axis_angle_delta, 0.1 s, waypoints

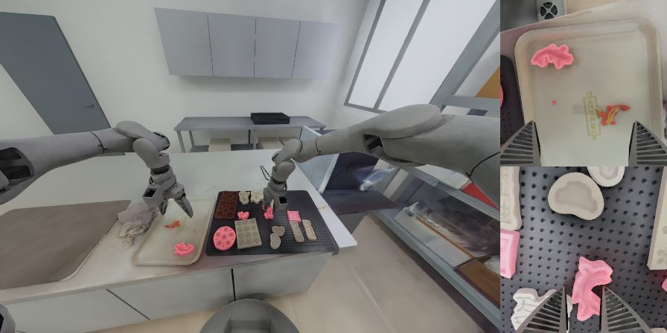R 579 -93 39, 19 4 -98, -21 98 0, 43. L 469 346 116, 0 0 -100, 9 100 0, 119. Base. Camera 53 27 644, 84 -1 -54, 1 -100 3

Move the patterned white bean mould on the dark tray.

right position: -0.1 -0.2 0.3; rotation: -0.28 -0.83 -0.48 0.2; gripper: 4.5
left position: 0.0 0.0 0.0; rotation: -0.64 0.01 0.77 0.7
base: 0.0 0.0 -0.1
